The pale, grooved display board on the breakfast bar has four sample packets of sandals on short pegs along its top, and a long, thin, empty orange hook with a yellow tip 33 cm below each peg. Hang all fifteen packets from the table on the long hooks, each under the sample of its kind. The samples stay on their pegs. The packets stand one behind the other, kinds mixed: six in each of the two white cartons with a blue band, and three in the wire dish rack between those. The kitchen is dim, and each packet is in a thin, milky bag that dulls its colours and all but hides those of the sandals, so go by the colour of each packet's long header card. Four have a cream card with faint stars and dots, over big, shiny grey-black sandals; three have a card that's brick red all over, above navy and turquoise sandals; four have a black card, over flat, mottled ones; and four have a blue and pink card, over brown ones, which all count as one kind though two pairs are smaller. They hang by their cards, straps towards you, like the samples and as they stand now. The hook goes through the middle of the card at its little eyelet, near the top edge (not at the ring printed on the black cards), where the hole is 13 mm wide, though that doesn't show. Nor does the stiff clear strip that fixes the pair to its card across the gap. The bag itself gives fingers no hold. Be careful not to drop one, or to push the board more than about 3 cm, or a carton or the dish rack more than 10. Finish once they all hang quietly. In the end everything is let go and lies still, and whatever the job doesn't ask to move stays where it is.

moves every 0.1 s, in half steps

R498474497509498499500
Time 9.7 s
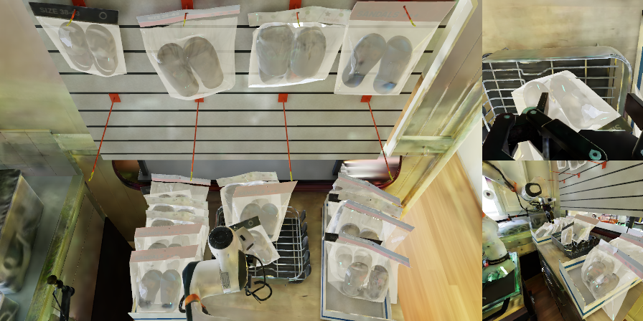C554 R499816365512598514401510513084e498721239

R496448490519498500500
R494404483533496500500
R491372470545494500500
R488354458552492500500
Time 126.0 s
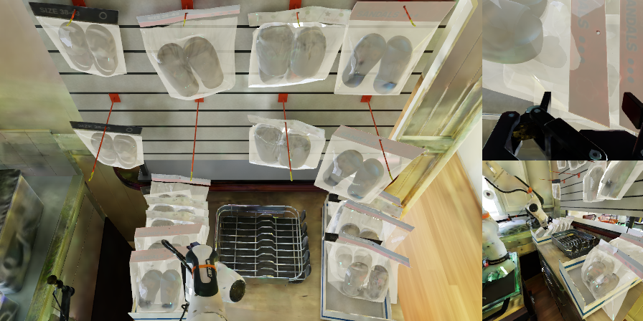C554 R453832380445563555492430571079e494720258

R482534547
R484530543
R490524537
R492522536
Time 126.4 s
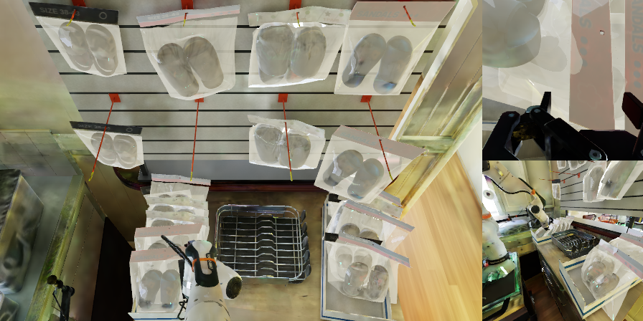C554 R450836383445563555492430571079e495721265

R492520533
R492520533
R490522532
R493520530
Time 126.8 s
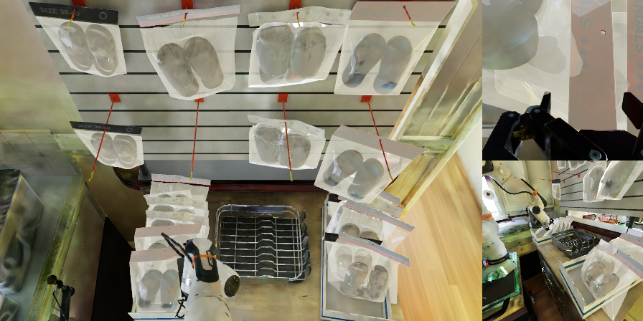C554 R449837385445563555492430571079e495721268

R497516525
R499512522
R501510521
R501508521
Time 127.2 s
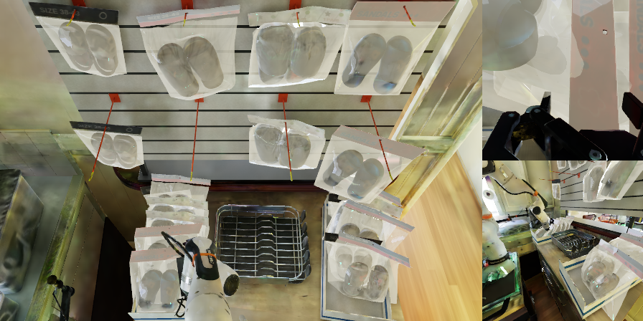C554 R448838386445563555492430571079e495722270

R503508520
R501508516
R500508512
R500506507
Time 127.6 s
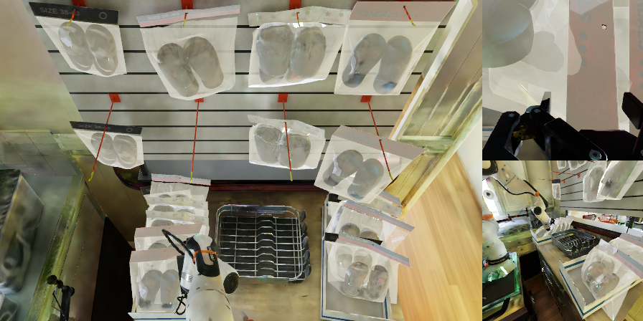C554 R449839388446563555492431571079e495722272

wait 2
R501496497
R501496497
R501496497
R501496497
R501496497
R501496497
R501496497
R501496497
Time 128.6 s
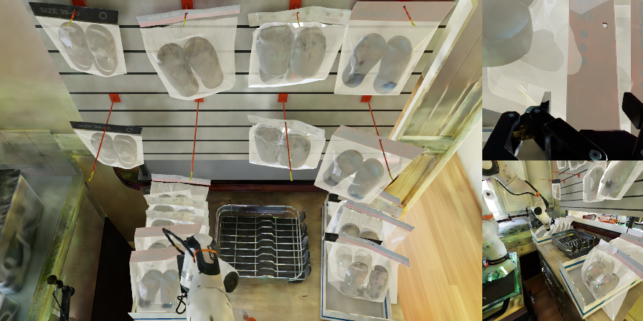C554 R448839388446563555492431572079e496723273

R501496497500500500460
R501496497500500500460
R502498496500500500460
R501500494498500501460
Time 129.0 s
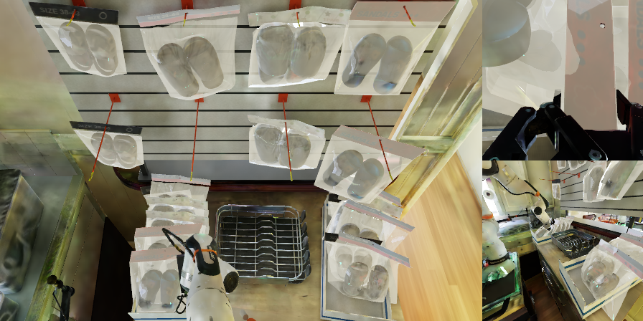C554 R449839389446563556492430571056e495722273

R501502494498500501460
R501502494498500501460
R500502496498500501460
R500502496498500501460
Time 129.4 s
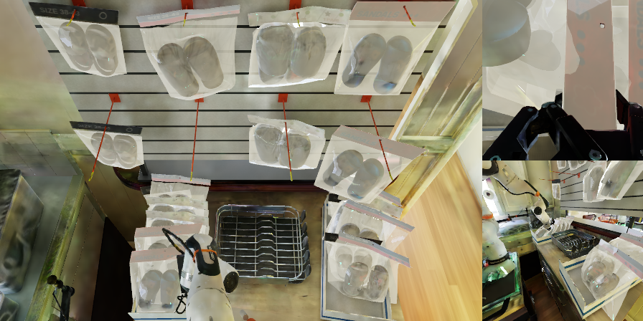C554 R449839388446563555492430571055e495722273

R500502496
R500502496
hold
hold
hold
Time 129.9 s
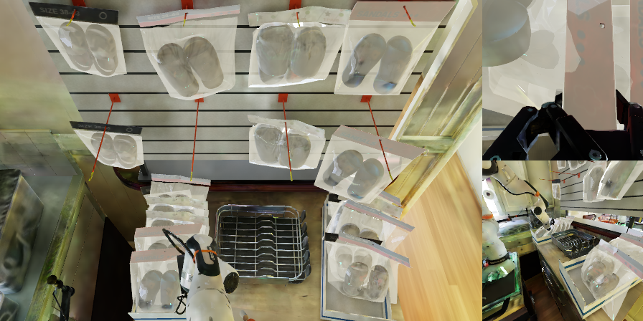C554 R449839388446564555492431572055e495722272

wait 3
R497482499
R497464499
R498438497
R496414498
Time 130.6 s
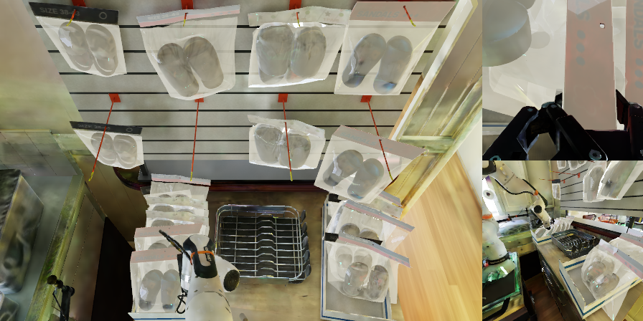C554 R449836388446565554491432572055e495722269

R494400494507500503490
R492394491512500504490
R493398488523496507490
R493402488532494510490
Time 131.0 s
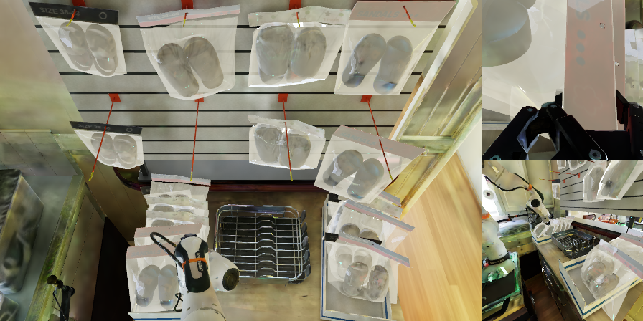C554 R448822387445561557491427568055e494720258

R496406490542494511490
R499408494552492512490
R501406497557492512490
R503404501561492511490
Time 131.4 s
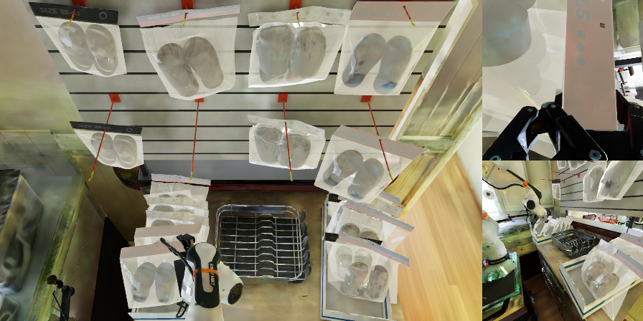C554 R446811385439544566493414550055e493720248

R507402503563494510490
R508400502563496510490
R508396502560496510490
R509392504557498509490
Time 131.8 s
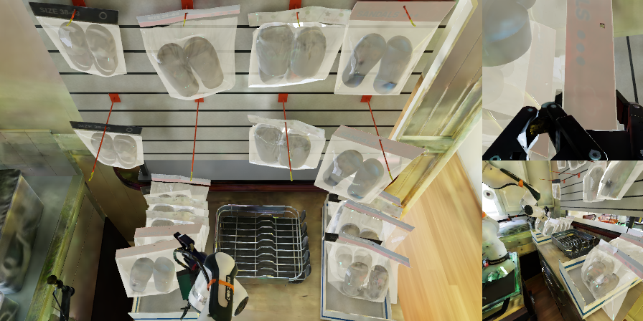C554 R446799383433521571496403525055e492721240

R512380504551500506490
R512370504544502506490
R511354507535504504490
R510340505528506504490
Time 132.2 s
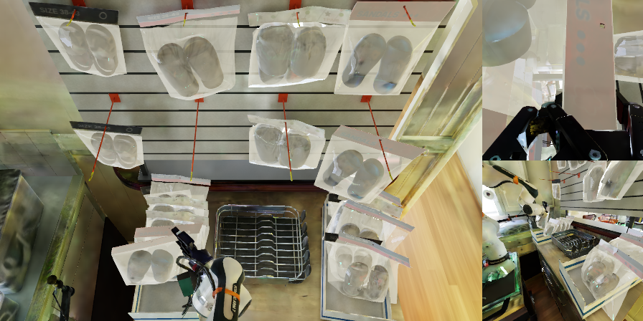C554 R446783382431506572498400507055e491723233

R513332506521508503490
R516328507512508504490
R535342507507510503490
R549354507504510502490
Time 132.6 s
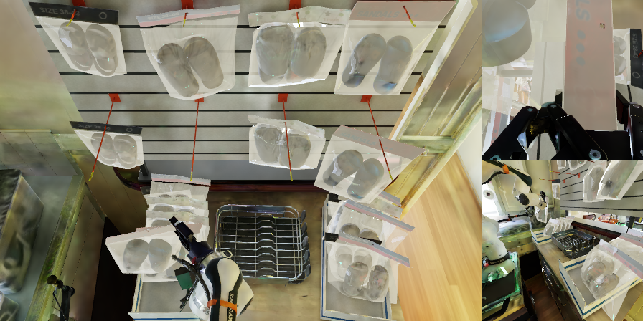C554 R448761381433501574499400501055e490726223

R543398508501508502490
R529438513501508502490
R514468515
R506482517
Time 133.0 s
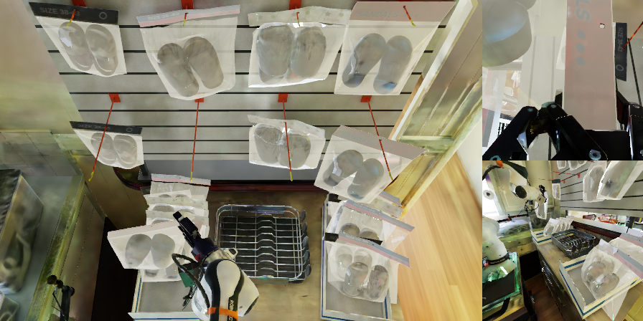C554 R452753380434500575499400500055e490728218

R504484518
R504482518
R503482517
R502486515
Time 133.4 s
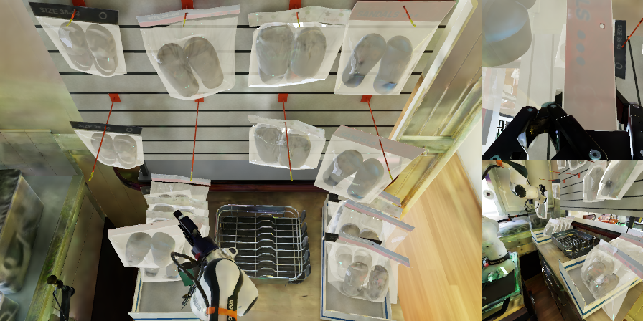C554 R453752381435501576499400500055e491728218

R501492513
R501498509
R499502506
R499502503
